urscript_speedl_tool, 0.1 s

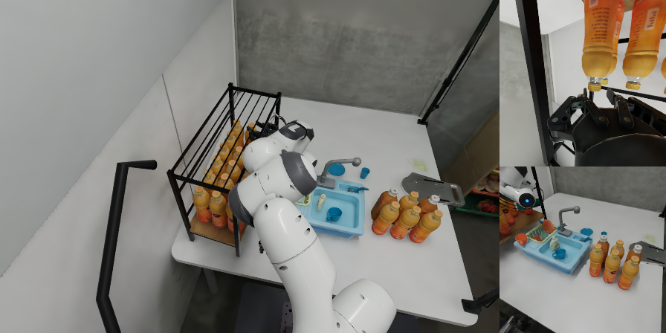R 15 833 957, -65 7 76, -76 2 -65, 52. Camera 1152, 0 76 65, 100 0 0

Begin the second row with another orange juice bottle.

speedl(in_tool([-0.009, -0.002, 0.024, -0.01, -0.04, 0.01]), a=5)
rq_move(103)
